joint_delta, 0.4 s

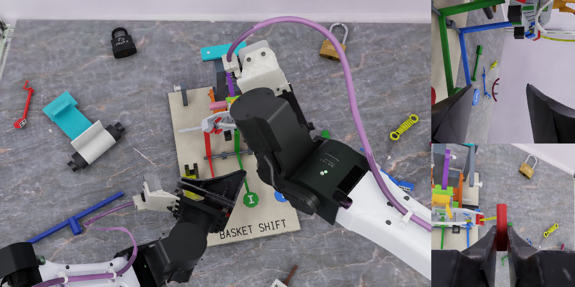R joints 47 87 77 -25 45 -1, 357 -92 275, 91 -5 -41, 14 -90 41, 10. L joints -63 93 27 51 -41 -94, 264 -18 141, 92 -34 -20, 15 -17 97, 60. Camera 5 6 868, 42 1 -91, 0 -100 -1

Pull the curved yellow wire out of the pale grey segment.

R534534530486573448490 L500500500500500500501
